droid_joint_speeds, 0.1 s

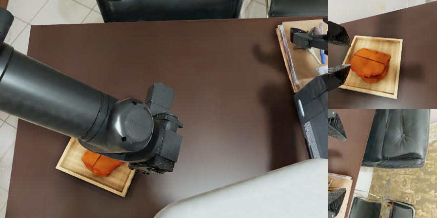R joints -22 -8 -12 -111 34 66 61, 595 -327 196, 77 24 -59, 30 -96 0, 92. L joints -116 23 -137 -133 169 0 79, 283 185 141, 14 48 -87, -26 -83 -50, 36. Camera 146 64 831, 33 -1 -94, -4 -100 0

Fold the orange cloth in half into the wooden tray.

[0.00, 0.00, 0.00, 0.00, 0.00, 0.00, 0.00, 0.00, -0.38, 0.23, -0.13, -0.16, 0.06, 0.31, -0.32, 0.60]
